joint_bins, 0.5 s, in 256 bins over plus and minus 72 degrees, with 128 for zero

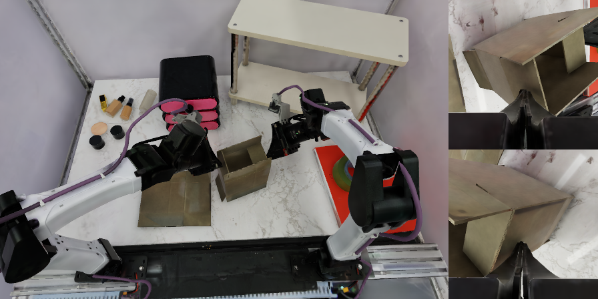R joints 6 98 71 -50 -45 -18, 302 -155 130, 8 74 -67, 54 -60 -59, 0. L joints -50 82 64 -26 -6 -55, 250 -3 184, 54 -48 -69, -3 -83 55, 0. Camera -101 -35 858, 51 2 -86, 0 -100 -2

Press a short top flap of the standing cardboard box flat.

127 128 128 128 129 127 0 126 139 129 132 127 128 0
